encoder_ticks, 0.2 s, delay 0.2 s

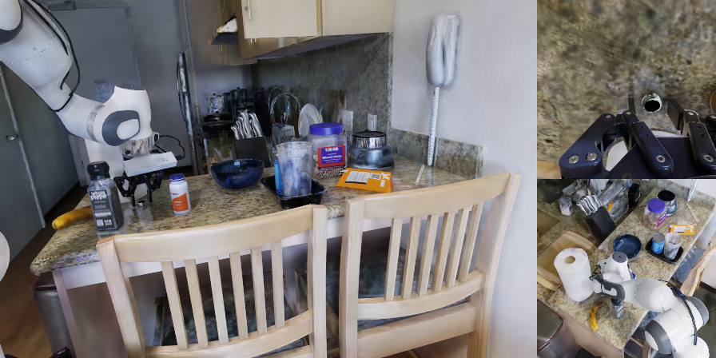R joints 10 9 6 -124 20 144 -61, 574 191 15, 13 25 -96, -87 49 0, 43. Camera -163 -574 347, 87 40 -29, 40 -92 -8
2159,2152,2116,634,2272,3684,1358,43

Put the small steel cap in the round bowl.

2158,2148,2116,631,2272,3683,1357,0
